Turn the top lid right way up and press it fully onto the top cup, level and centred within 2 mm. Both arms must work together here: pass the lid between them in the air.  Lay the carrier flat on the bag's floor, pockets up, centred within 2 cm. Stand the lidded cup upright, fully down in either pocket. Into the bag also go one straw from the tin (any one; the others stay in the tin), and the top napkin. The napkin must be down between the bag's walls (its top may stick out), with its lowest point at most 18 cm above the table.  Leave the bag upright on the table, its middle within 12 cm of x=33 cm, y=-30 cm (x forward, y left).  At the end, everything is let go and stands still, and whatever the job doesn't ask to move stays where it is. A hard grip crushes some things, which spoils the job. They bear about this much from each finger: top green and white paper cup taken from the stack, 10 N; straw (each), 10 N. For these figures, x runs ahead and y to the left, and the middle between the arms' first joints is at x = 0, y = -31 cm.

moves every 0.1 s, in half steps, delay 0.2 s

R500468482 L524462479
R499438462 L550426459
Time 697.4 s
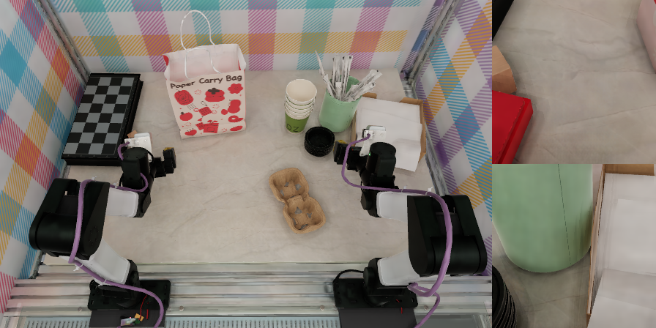C560 R575711389503539592600503495093 L425720390492546588599498510094

R499408445500498500500 L573390442
R495402437499494499500 L573380437503498500500
R488438441489488498500 L561414447493498502494
R482466449483482495500 L550442459488498505494
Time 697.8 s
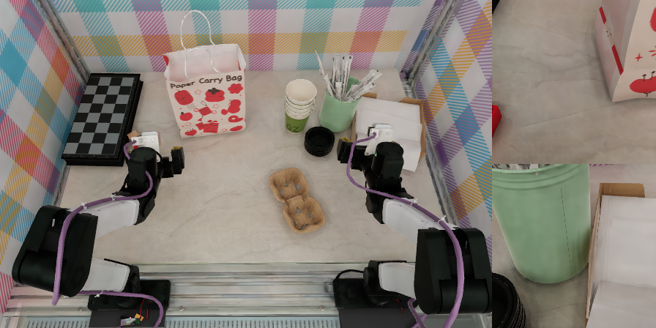C560 R576697382503534594600504495093 L438705383498542591600497503094

R478484450478478494500 L549460463486500506500
R482490460483480495500 L534468471490500508500
R480484466486478495500 L543466479495506506492
R477482469488476495500 L555460487497512506492
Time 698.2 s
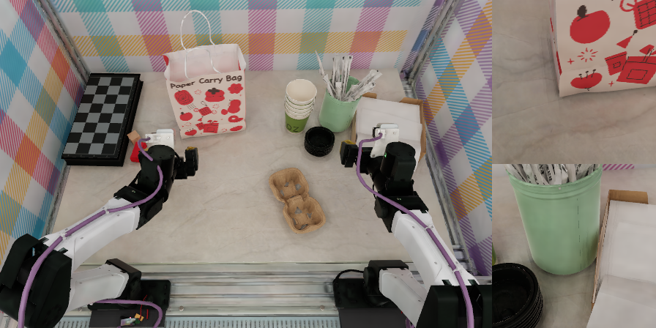C560 R573692375497540591600502502093 L449700377502548588600500498088

R474478469491472495500 L574456489499520504500
R480476474496478496500 L558462496500514503500
R479476473496476496500 L559476497497518503491
R473474470494474495500 L566482498496522504491
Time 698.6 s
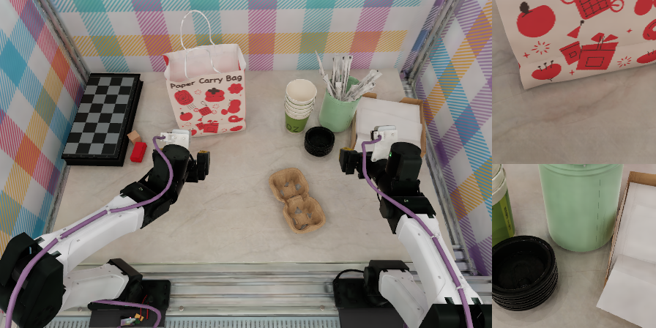C560 R571691371490546588599500511093 L459696374510550586599501487081

R471470469494472495500 L582480496496528504495
R470468465497470494500 L595476496496534504492
R470472462494468495500 L599476495496538504492
R471474460494468495500 L598476496496538504495
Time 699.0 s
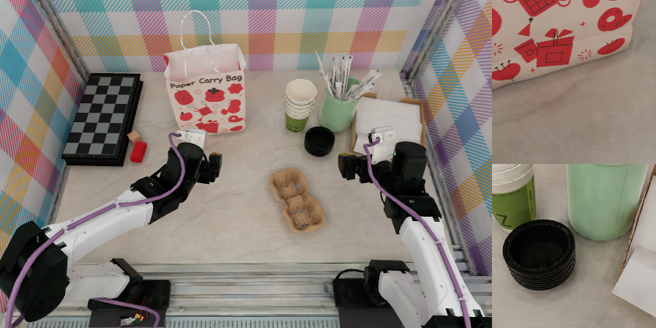C560 R568689367482550585598499522093 L469696373518554582597503477069

R468474461493468496500 L599478492495538506491
R467474459494466495500 L602478492495540506491
R468474458493468496500 L600478491495540506495
R468474458493468496500 L600480491496540504491
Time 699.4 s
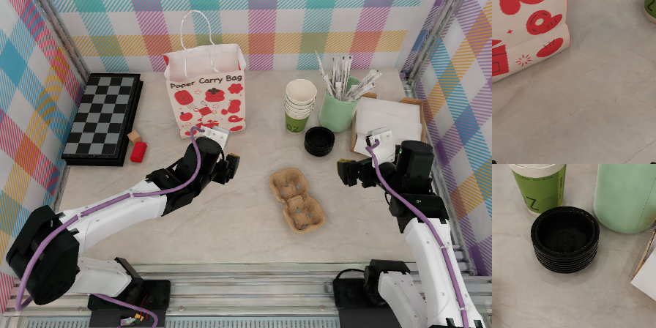C560 R565688363472554579594497534093 L483696373531558576591504460057

R468474455493468496500 L601482486495540506492
R468476455493468496500 L598482486495540506500
R468478455493468496500 L601484489495540506492
R469480456491468498500 L600486493496540504492
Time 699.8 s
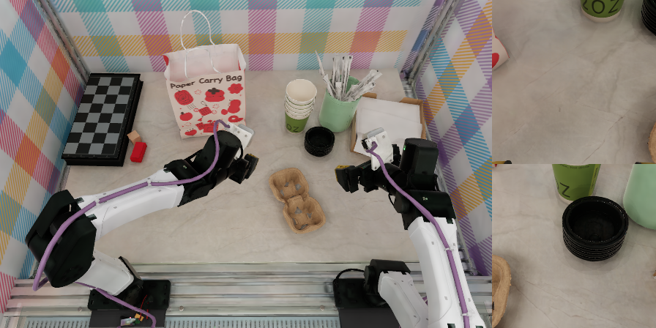C560 R561685358464558573588496547093 L498695372542562567583505444049

R469480456491468498500 L605490495494540503495
R475484464493474499500 L579490493496530504500
R474484463493476499500 L578496500497526503495
R474488463492474500500 L578500509499524501495
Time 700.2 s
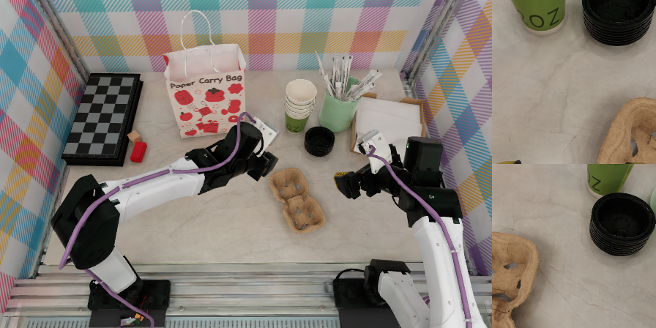C560 R558682353458561567582494557093 L512696373550565557573504432042

R471484460490472499500 L592508521499524501500
R473486465492474500500 L576508514499520501500
R471486463492474500500 L573510520499516501500
R471486460490474502500 L572510527500514500500
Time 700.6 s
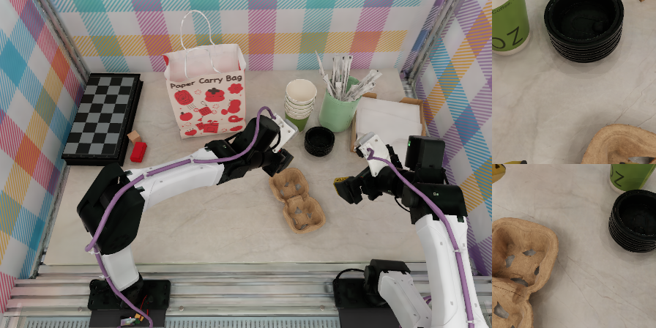C560 R557681350454564561577494564093 L523699376553567552567504426037

R468484458489472501500 L578512538501512499500
R468484461490474502500 L565516529501510499500
R470486462490474502500 L555516525500508500500
R471488463492476503500 L549508523501508499500
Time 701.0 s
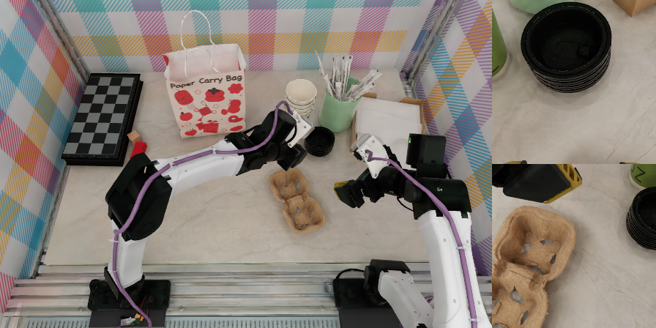C560 R555679347450567555571495571093 L532703382555567550565504424037

R474488466492478503500 L549502523503506497500
R474488469493480505500 L542504519501506499500
R477488471493482505500 L535504515503506500500
R477488474493484505500 L530502511503506500500
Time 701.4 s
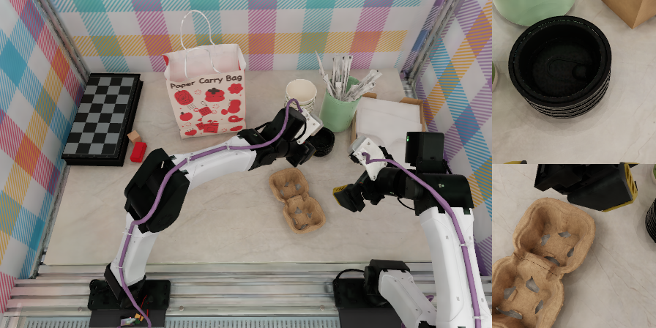C560 R553679344448570550566495575093 L538706386555567549564504423037

R479488476495486506500 L527502508500506500500
R479488476495486506500 L527500508
R480488477495486506500 L527500508
R479486478495486506500 L526504507
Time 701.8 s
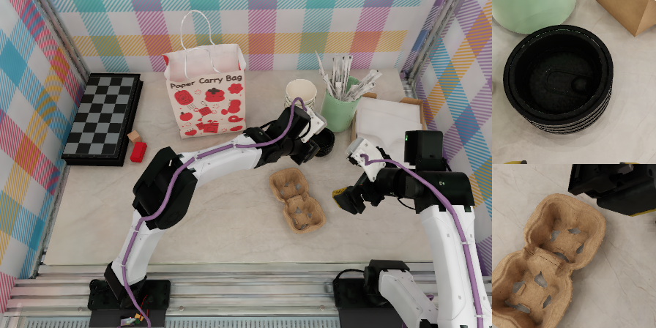C560 R552679343447571547563496578093 L540707388555567549564504423037

R481486480495488506500 L522504506
R481488480495490506500 L519502503
R482488481496490507500 L516498501
R484490482496492507500 L514494499
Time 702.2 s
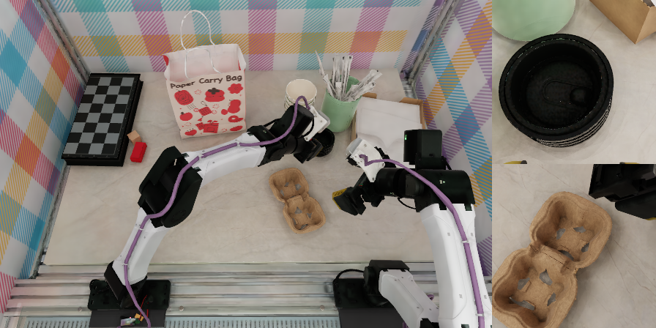C560 R551678342446571545561496579093 L542709389555568549564504423037

R485488484497492506500 L514494499
R485488484497492506500 L514494499
R488490486497492506500 L511496499
R492494490499496504500 L507500498
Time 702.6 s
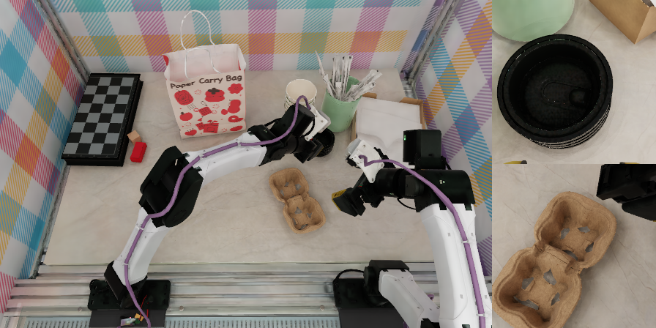C560 R551678341445571544560497580093 L543708390556567549563503423037

R495498493 L504502496
L503502497
hold
hold
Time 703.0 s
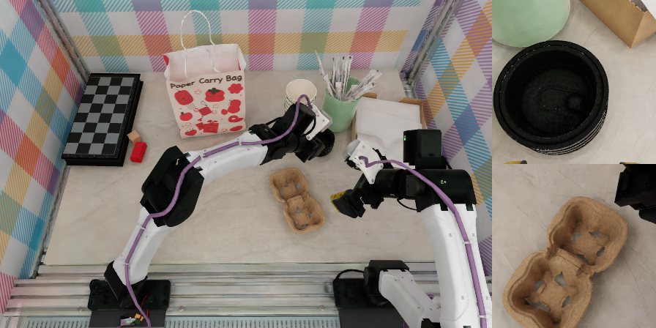C560 R549677340443570542558499581093 L543708389556567548562504422037

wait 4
R519512515507506507500 L526510510498500496500
R537520528515514516500 L553520518495502493500
R537524531515514516500 L553522518494502495500
R539524535522512517500 L556536513490502496500
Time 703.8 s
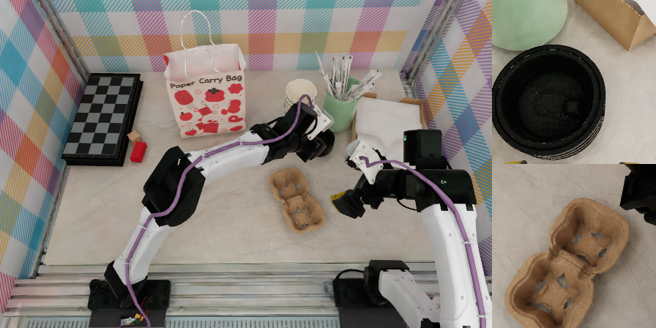C560 R552678341442569544561501579093 L548708391558566548562503421037

R539518540532510518500 L556538513487500496500
R533514535529508515500 L544526510488498495500
R536514538532510515500 L526538501489498498500
R542512543536512519500 L511550497489496501500
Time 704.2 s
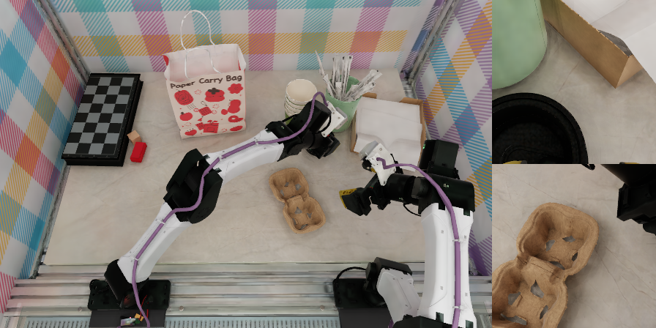C560 R559684345442560555570503572093 L558712395561564546560500420037

R556522548538518524500 L510548501493496499500
R561522552541518523500 L510548501493496499500
R554514551541516521500 L507536501496496496500
R549508547538514521500 L506518503497496494500
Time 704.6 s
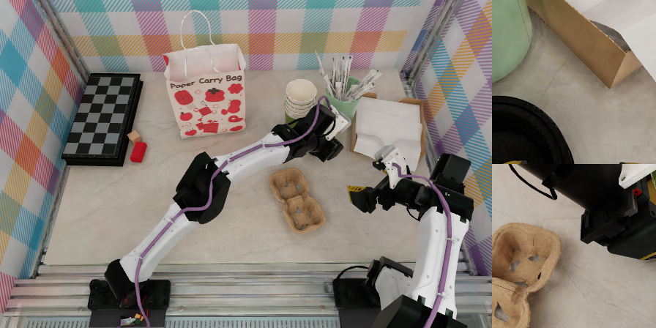C560 R566688350442545568576501565093 L559720394559568543560499420037

R543504542532514518500 L507506504500496492500
R534498531523508513500 L507504504501496493500
R528496525520508510500 L506506503500496494500
R528498523517508508500 L501508501
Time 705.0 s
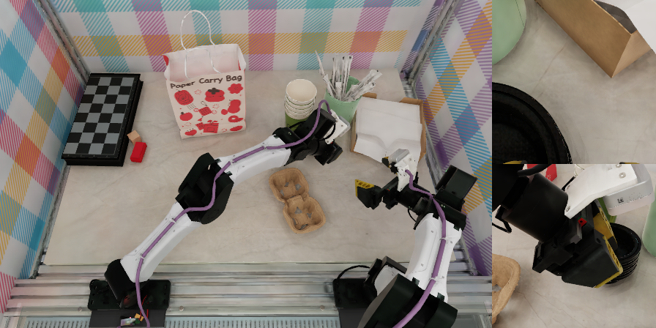C560 R572691356444530577580499559093 L560722394560568543560498420037

R525508517513510509500 L501510501
R526508516510510509500 L500510503
R525506514510510509500 L500510503
R526506513512508508500 L499510501
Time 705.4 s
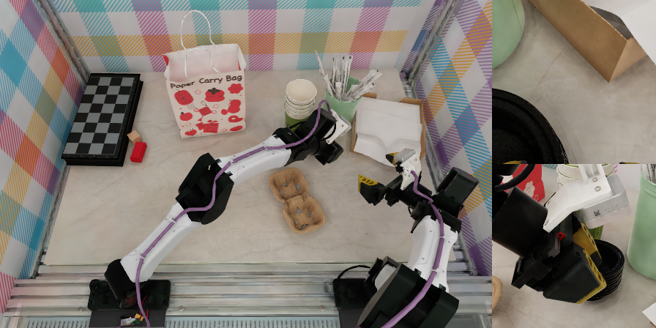C560 R575692359445522580582499557093 L560722394560567543560498420037

R525506511510508507500 L497512500
R523504510509508505500 L497508500
R517502508507508504500
R513502504506506503500
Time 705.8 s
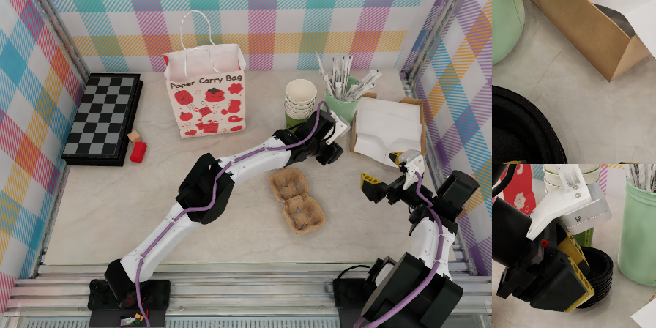C560 R577693360446518582583501555093 L560723394560567543561496421037

R510502501503506503500
R510506498
R508510497
R508512497
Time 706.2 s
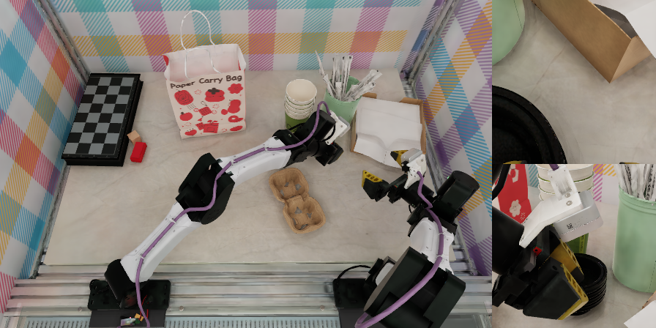C560 R578692361446515583584499554093 L560723394561567543561496421037

R507508498
R506504500
R503502500
hold
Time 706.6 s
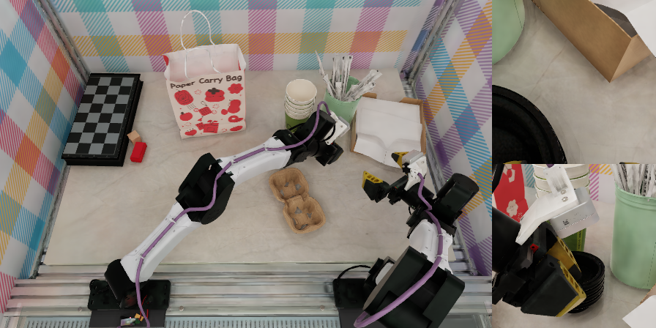C560 R579693361448515584585500553093 L560723394561567543561496421037

hold
hold
hold
L500498500500500500463
L500496500500500500463
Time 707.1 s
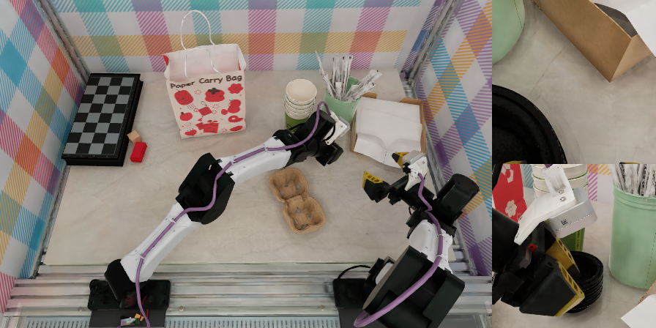C560 R579693361448515584585501553093 L560723394561567543561496421037

L500496500500502500485
hold
hold
hold
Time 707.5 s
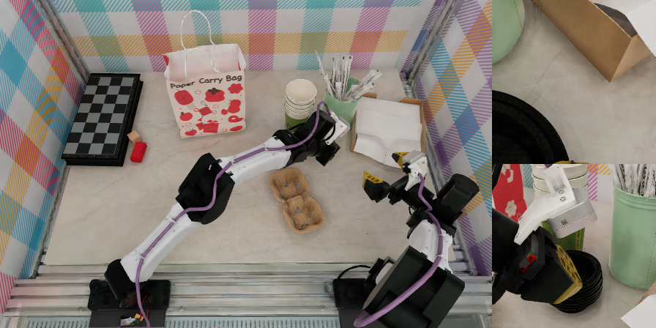C560 R579693361448515584585501553093 L560723394561567543561496421000

L499494501
L499492501
L499480501
L497470503
L497446503
L497422506
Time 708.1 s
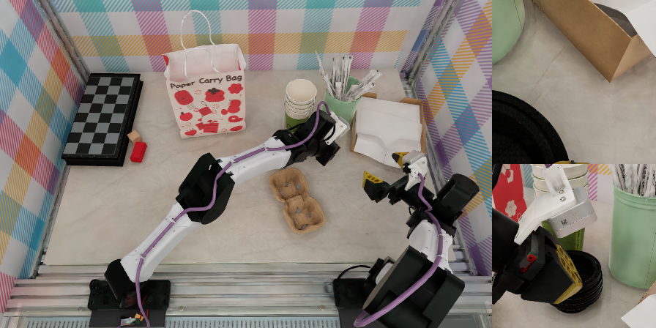C560 R579693361448515584585501553093 L560723394560567543561496421000

L500430506
L499454504
L494484497
L494494497
